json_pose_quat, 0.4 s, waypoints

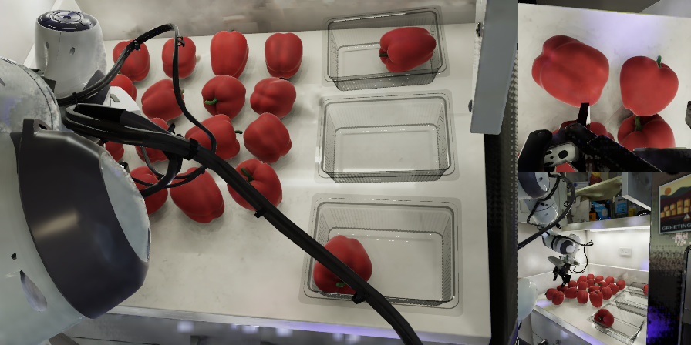R 457 253 114, -17 35 -92, 15 93 32, 87. Camera -34 -200 848, 57 18 -80, 1 -98 -21
{"arm": {"position": [0.457, 0.253, 0.114], "rotation": [0.099, -0.061, -0.978, -0.171], "gripper": 0.087}}

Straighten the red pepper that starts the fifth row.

{"arm": {"position": [0.466, 0.300, 0.088], "rotation": [0.050, 0.099, -0.980, -0.163]}}
